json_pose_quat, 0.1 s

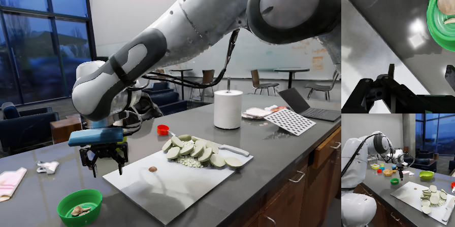R 623 280 84, 0 -2 -100, 60 80 -2, 75. Camera 51 507 429, 73 -64 -26, -67 -74 -4
{"arm": {"position": [0.623, 0.280, 0.084], "rotation": [0.005, 0.317, 0.948, -0.011], "gripper": 0.075}}

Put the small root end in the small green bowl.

{"arm": {"position": [0.618, 0.233, 0.083], "rotation": [0.000, 0.363, 0.932, -0.001], "gripper": 0.076}}
